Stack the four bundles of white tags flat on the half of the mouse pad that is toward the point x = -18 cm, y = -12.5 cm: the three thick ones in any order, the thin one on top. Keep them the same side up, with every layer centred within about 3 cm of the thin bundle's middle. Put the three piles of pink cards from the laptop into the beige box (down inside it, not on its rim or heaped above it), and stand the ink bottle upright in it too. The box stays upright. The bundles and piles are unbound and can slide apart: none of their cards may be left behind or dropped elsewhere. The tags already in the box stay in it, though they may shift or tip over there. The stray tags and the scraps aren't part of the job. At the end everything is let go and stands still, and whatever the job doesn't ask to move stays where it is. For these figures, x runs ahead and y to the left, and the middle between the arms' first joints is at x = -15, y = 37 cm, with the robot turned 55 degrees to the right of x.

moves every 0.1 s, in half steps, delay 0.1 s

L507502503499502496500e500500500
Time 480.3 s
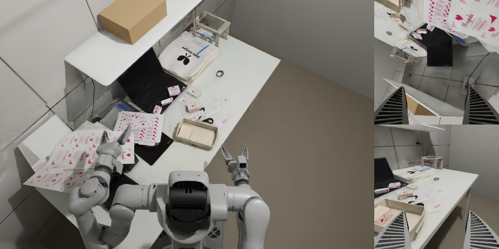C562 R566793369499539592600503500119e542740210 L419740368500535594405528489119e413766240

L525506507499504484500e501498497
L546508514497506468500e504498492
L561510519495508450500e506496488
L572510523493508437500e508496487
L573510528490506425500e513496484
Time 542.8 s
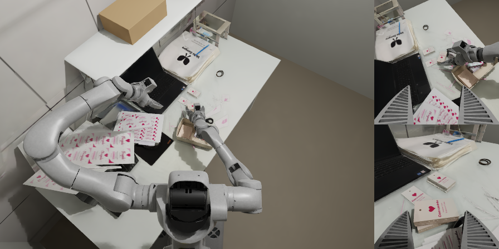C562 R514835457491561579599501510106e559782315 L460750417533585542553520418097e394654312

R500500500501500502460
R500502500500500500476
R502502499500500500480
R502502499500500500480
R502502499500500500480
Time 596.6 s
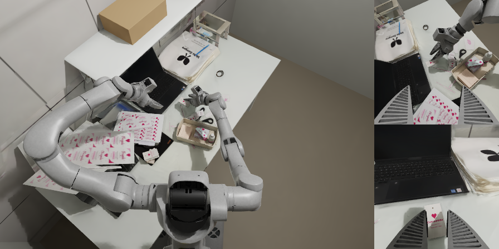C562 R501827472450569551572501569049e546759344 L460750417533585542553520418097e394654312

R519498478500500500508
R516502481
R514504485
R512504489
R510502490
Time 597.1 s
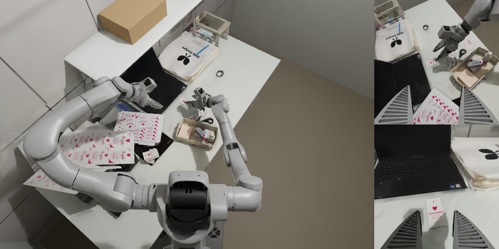C562 R505826467450569551572501570065e550765339 L460750417533585542553520418097e394654312

R510502490
R512502492
R512502492
R508500494
R503500498
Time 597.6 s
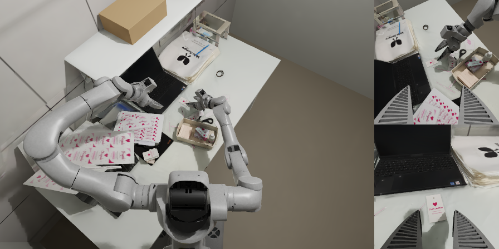C562 R507827465450569551572501570065e551767337 L460750417533585542553520418097e394654312

hold
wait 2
R482506520500500500495
R463514538500500500495
R467498533
R473506524
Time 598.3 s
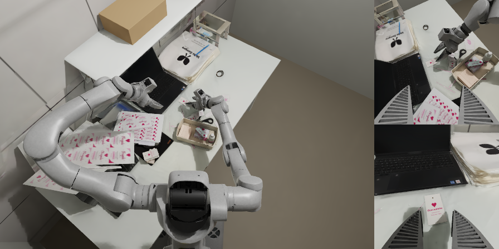C562 R504830469450570551572501569061e548763341 L460750417533585542553520418097e394654312

R480524521
R479526519
R482510517
R489506512
R491508508
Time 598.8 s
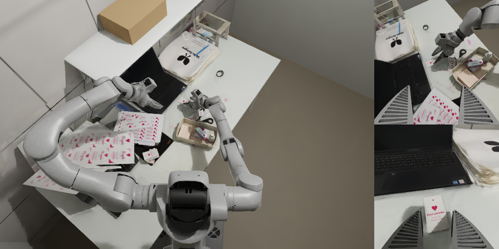C562 R501836471450570551572501569061e545758344 L460750417533585542553520418097e394654312

R493508507
R493504507
R496502508
R496502508
R495500506
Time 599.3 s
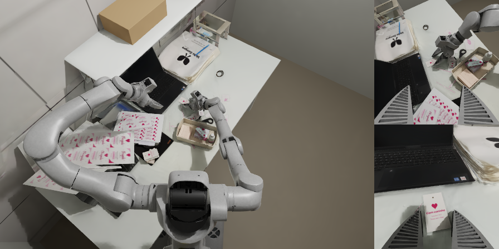C562 R501840472450570551572501570061e544756346 L460750417533585542553520418097e394654312

R495498506
R496502505
R495502503
R500500500
hold
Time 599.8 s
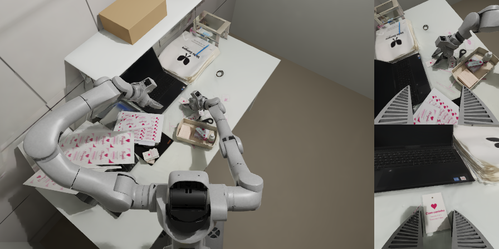C562 R501840472450570551572501570061e544754347 L460750417533585542553520418097e394654312

hold
hold
hold
R500500500500500500463
R500500500500500500463
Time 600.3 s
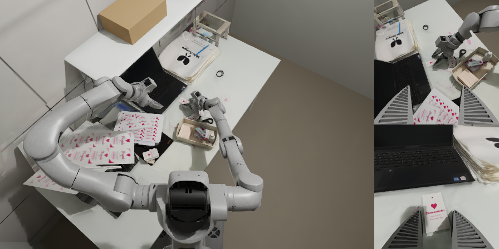C562 R501841472450570551572501570044e544755347 L460750417533585542553520418097e394654312

R500500500500500500480
R500500500500500500480
R500500500500500500480
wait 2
R498490501
R498480504
R498468501
R500460500
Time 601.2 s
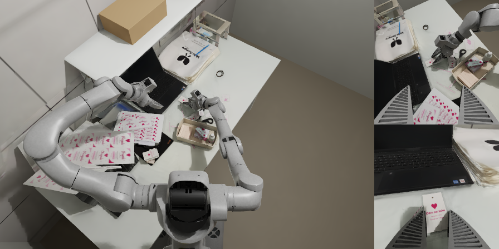C562 R500838473450569551572501569044e544755346 L460750417533585542553520418097e394654312

R501458497
R501458497
R501474497
R499492498
hold
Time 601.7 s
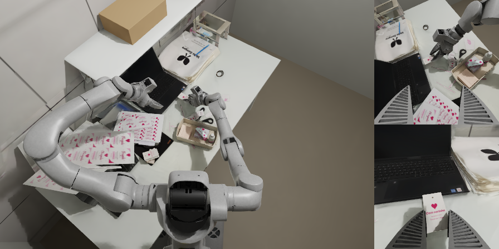C562 R500829473450569552572501569044e545758344 L460750417533585542553520418097e394654312

hold
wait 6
R490482478498494501490
R478464454498486501490
R475466442500484500490
R475476439499488498490
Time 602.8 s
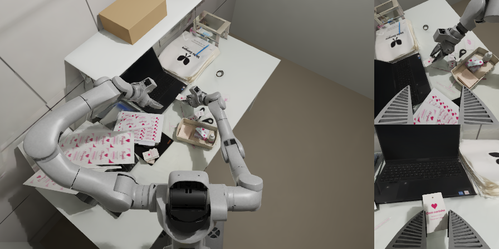C562 R497824467446570547567502574044e547761342 L460750417533585542553520418097e394654312

R474478438499488498490
R474478438500488500490
R474482438500488500490
R473486436500488500490
R472484434500488500490
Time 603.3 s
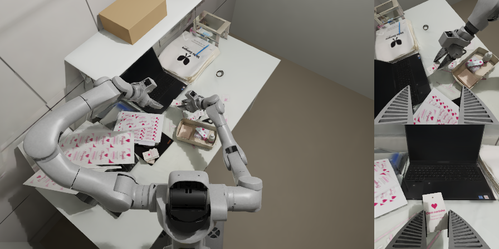C562 R488817450441570540557501582044e551770334 L460750417533585542553520418097e394654312

R472486434500488500490
R472486434500488500490
R472488434500488500490
R472488434500488500490
R472488434500490500490e528514484
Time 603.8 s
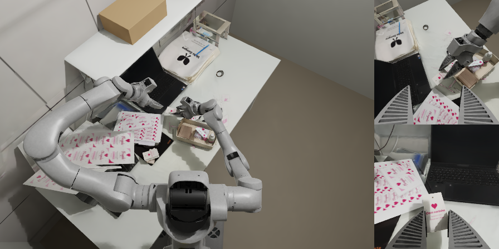C562 R480813433437570533548501588044e555774328 L460750417533585542553520418097e394654312

R470488436500490500490e531512486
R476488437500488500490
R474488438500488500490
R469490434500488500490
R468490432500488500490
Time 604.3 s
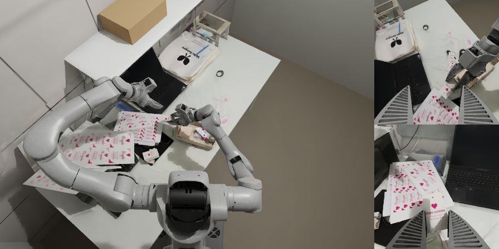C562 R473810419434570528539501592044e559777325 L460750417533585542553520418097e394654312

R469492434500488500490
R470492436500488500490e520504494
R471494433500488500490e522502497
R475492439500488500490
R471490440500488500490
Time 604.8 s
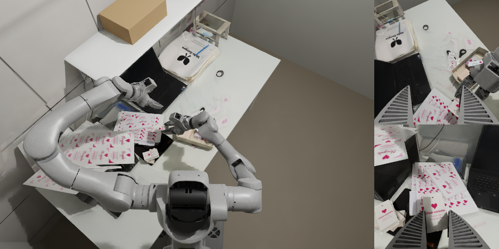C562 R465808402431570520529501596044e563779321 L460750417533585542553520418097e394654312

R467494435500488500490
R468496432500488500490
R469502434500488500490
R469506434500486500490
R469506434500488500490e509504492
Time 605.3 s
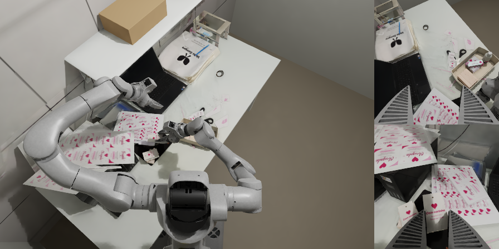C562 R457808386430570512518501598044e563780319 L460750417533585542553520418097e394654312

R470520438500488500490
R474532445500488500490
R475536449500488500490
R483542465498492501490
R491546484
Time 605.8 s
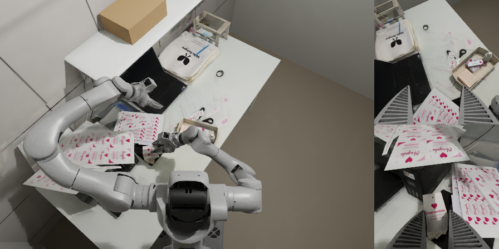C562 R450815371429570504507501600044e564782314 L460750417533585542553520418097e394654312

R499544491
R500538493
R499530496
R499524498
R499516498
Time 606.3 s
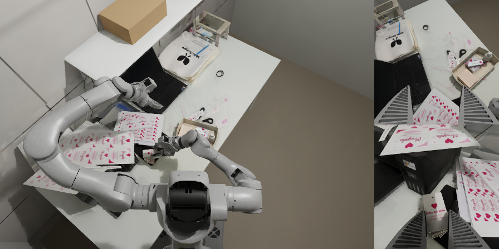C562 R449823370429570504507502600044e565784310 L460750417533585542553520418097e394654312

R500512500
R500508500
R500506500
R500502500500500500514
R500502500500500500513
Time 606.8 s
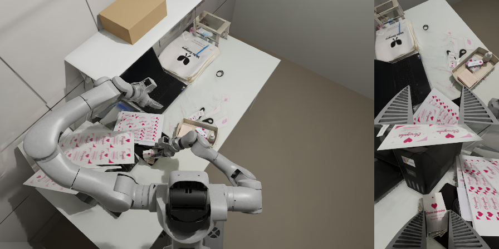C562 R449825370429570503507502600044e565784309 L460750417533585542553520418097e394654312

R500500500501500502512
hold
hold
hold
hold
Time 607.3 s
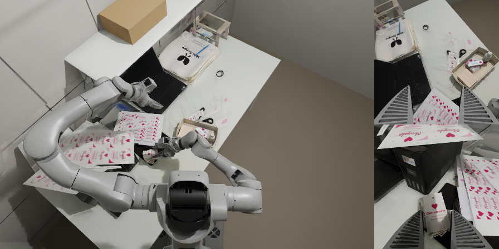C562 R449825370428570504507502600055e565784309 L460750417533585542553520418097e394654312

R500490500
R500482500
R504456499
R506430501
R521424502
R536428502
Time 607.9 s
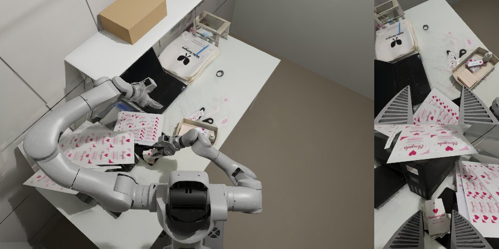C562 R450816369428569504507502600055e566783312 L460750417533585542553520418097e394654312

R552440501
R559448498
R539472500
R514494500
hold
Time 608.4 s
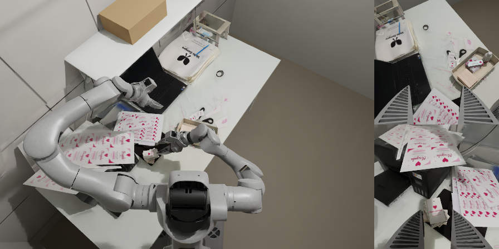C562 R460804369428569504507501600055e572780316 L460750417533585542553520418097e394654312

hold
hold
hold
hold
hold
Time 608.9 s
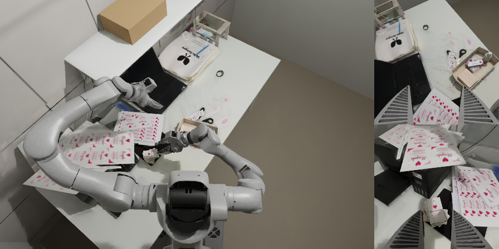C562 R460804369428569504507502600055e572780316 L460750417533585542553520418097e394654312

hold
hold
hold
hold
hold
